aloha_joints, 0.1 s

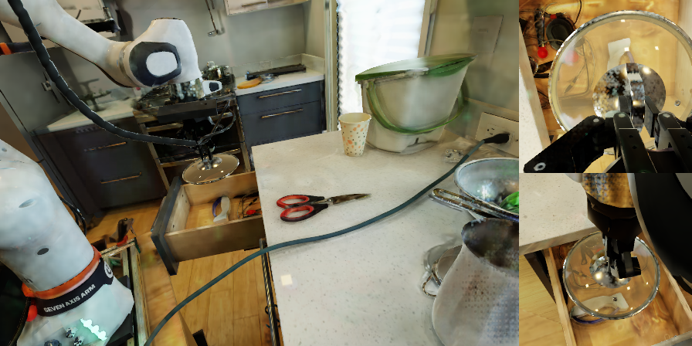R joints 17 -21 9 -151 6 132 -40, 362 182 77, 0 2 -100, -88 48 1, 15. Camera 229 -506 373, 34 80 -49, 87 -46 -16
[0.299, -0.365, 0.154, -2.632, 0.109, 2.295, -0.707, 0.17]

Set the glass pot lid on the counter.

[0.295, -0.391, 0.159, -2.623, 0.082, 2.246, -0.662, 0.00]
